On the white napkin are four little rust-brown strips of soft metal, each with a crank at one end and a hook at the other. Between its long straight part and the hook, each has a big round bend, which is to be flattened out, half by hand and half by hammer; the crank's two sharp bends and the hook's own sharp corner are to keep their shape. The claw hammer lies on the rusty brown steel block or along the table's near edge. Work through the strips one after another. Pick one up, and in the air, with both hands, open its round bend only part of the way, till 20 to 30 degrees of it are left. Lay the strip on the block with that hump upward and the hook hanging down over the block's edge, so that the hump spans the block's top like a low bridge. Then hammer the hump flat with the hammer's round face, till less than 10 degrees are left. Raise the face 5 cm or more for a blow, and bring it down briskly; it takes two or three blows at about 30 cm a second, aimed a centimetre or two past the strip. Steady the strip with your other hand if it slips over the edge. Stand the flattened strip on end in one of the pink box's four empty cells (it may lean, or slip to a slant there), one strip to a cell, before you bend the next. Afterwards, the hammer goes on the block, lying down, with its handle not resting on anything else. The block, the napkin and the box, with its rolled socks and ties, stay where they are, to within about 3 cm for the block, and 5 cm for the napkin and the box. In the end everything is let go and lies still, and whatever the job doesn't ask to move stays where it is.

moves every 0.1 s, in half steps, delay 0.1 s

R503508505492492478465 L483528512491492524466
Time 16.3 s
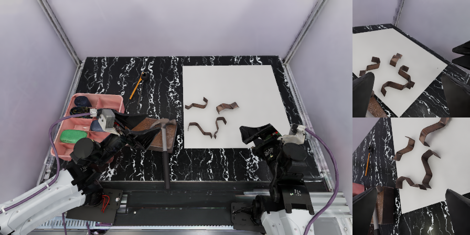C559 R564669335491532594568571483086 L480646338573478565556464425086

R505518509482486455465 L463556524482486545466
R505522519473472432476 L427554539475476562476
R504508527470462416500 L402538544473470571500
R506494533475452410500 L386530542466472573500
R508494535475448410500 L381532532459474570500
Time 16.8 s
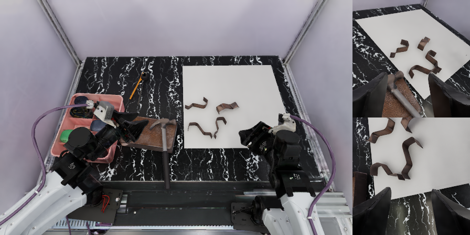C559 R563675337489551585587547484052 L469650346563501577575473439052

R506498533474442412500 L375538525448478564500
R506500533474438415500 L377542516441482557500
R508498535474432417500 L374534509438484545500
R509500533475430420500 L378520501437486534500
R508496535475426426500 L392504503450486521500
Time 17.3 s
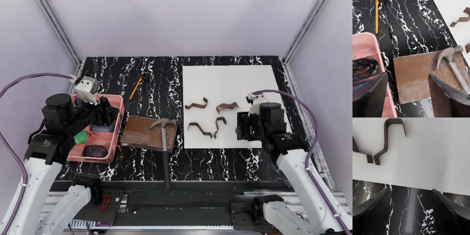C559 R562679344489574567599500515052 L441652356535543583594487467052

R505496535474422427500 L410490507463488511500
R502500535473418432500 L451492497479498504500
R501504534470416435500 L485494490489504501500
R501504534469412439500 L507490485497510500500
R501504534467410442500 L510484490503510500500
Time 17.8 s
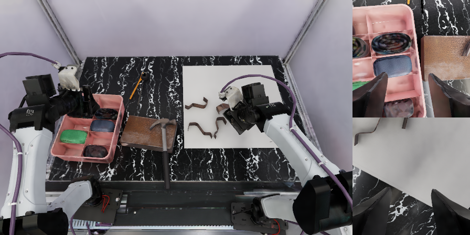C559 R561682352493588547574473561052 L425654359522564574598488482052

R499506533466408447500 L509480495506508499500
R496508530466406450500 L510480498506508499500
R494510526464404455500 L508482499506506499500
R494510526463402457500 L506486499
R491510526461404463500 L503494500
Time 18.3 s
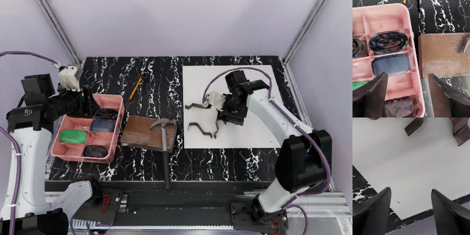C559 R560687361500597525523475594052 L426652358525563574597488478052

R490514525459404464500
R488512524466420472500
R489510520472436477500
R495498506481460485500
R500490497488476490500
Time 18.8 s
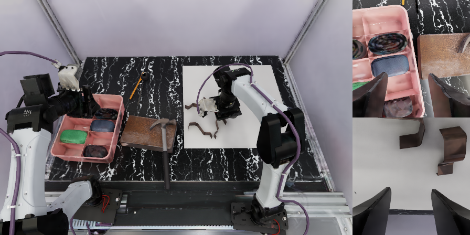C559 R556692370507599510475493597052 L427652358525563574597488477052

R503486490491486492500
R503484490494492495500
R502486491494494495500
R502488491494496495500
R502490491495496496500
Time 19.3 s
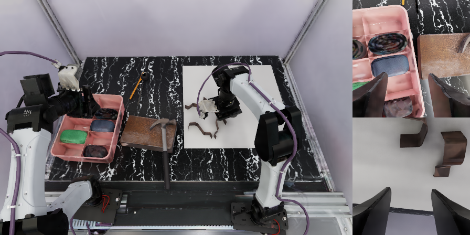C559 R556691370509599507468496595052 L427652358525563574597488477052

R502496491
R501500493
hold
hold
hold
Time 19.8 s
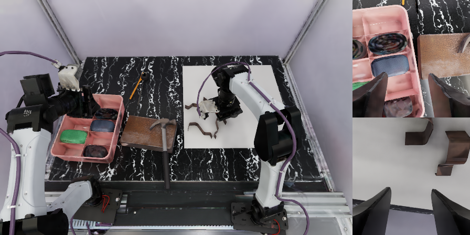C559 R557690369511599505466499594052 L427652358525563574597488477052

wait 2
R491506521
R480512540
R467520563
R461526571
R468524559
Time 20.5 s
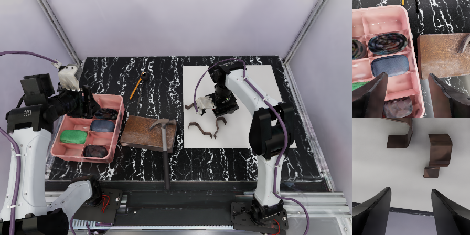C559 R553692377510599506465497594052 L427652358525563574597488477052

R480532538
R492538517
R497540510
R498540509
R497536510503506500500
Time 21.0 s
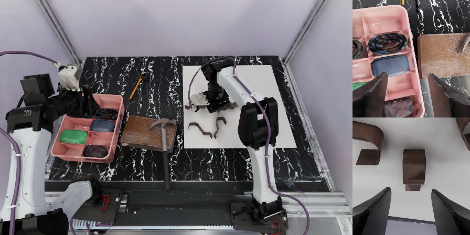C559 R549699383511599504464500593052 L427652358525563574597488477052

R498530509504506501500
R499530504504506501500
R501532498
R501530498
R501528498
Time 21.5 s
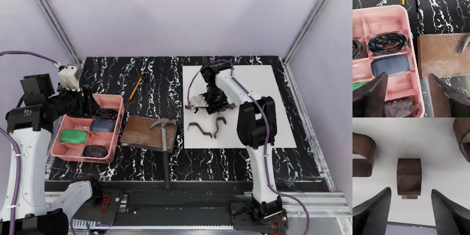C559 R549703385510599506464498593052 L427652358525563574597488477052

R501528498
R501526498
R501520498
R503516497
R504516495
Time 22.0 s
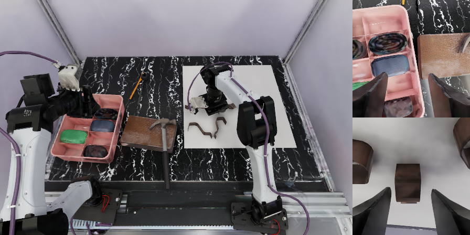C559 R549705385510599506464498593052 L427652358525563574597488478052

R502516494
R502516494
R502512494
R503508497
R501504498
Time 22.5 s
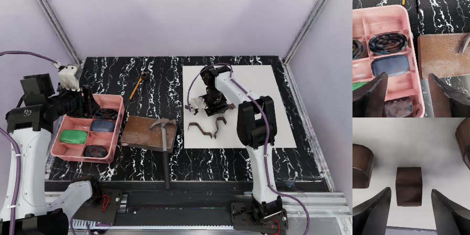C559 R549707385510599506466498594052 L427652358525563574597488478052

hold
hold
hold
hold
hold
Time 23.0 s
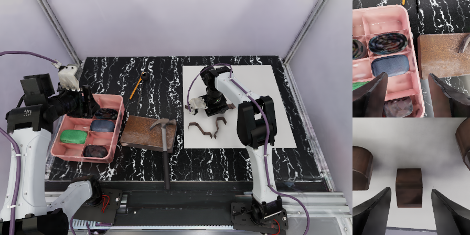C559 R549707385510599506467497594052 L427652358525563574597488478052

hold
R500500500497498500460 L525496523520518504494
R500500500497498500460 L549492547540534504494
R500500500497498500460 L589506559559556507500
R500498500500498500472 L617518559569572507500
R500498500500498500471 L635522550579582507500
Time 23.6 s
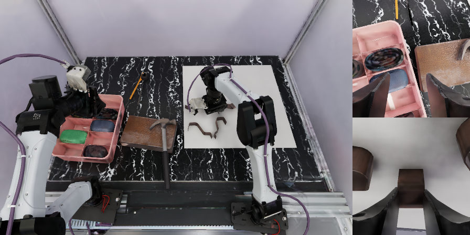C559 R549707385510599506467498594029 L434654363535553577593493463047

R500498500500498500471 L641514542585584507500
R503466487494504501490 L641508529589582505500
R507434472490508500490 L640500518593582503500
R493402474494538508490 L639512507587576501500
R481384479500566516490 L635524499581572499500
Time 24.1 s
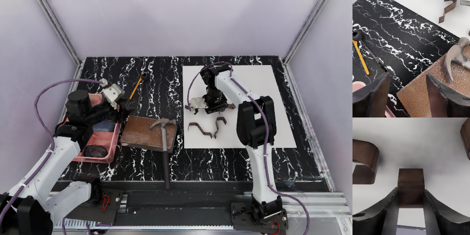C559 R550704383511599503468501595029 L460666367570527566564517425047

R465406482504592527490 L621528500555552498500
R456440478500604531490 L605526508532536498500
R452470464492610535490 L566498507523518498500
R446476464489612535490 L532482508518508497500
R444470457485612537490 L508470509517500495500
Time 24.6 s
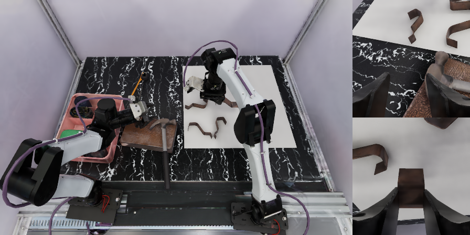C559 R544690383500600505517495598029 L481677366587517547540530414047

R443458453484612539490 L500472510514498496500
R439456458481612539490 L498480506510498498500
R434452464479612539490 L499486504507500498500
R433446474479612539490 L499488502
R433440484479612539490 L499492502
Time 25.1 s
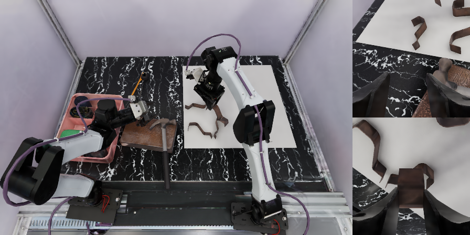C559 R534688375485599497571513569029 L482674367587513547541534415047

R432440501479612539490 L499494502
R429440515477612541490 L497496500
R422442530477612541490
R416444543478612544490
R409448558476608545490
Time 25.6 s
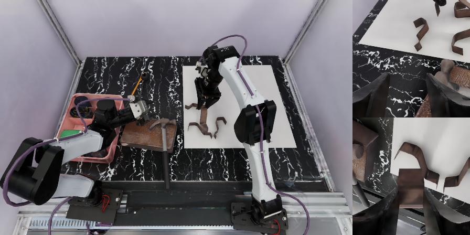C559 R524685373469595495594532511029 L482674367587512548541535416047

R405454570473606545490
R412460560465602546490
R420468551461600548490
R431472534454594548490
R440466523451590545490
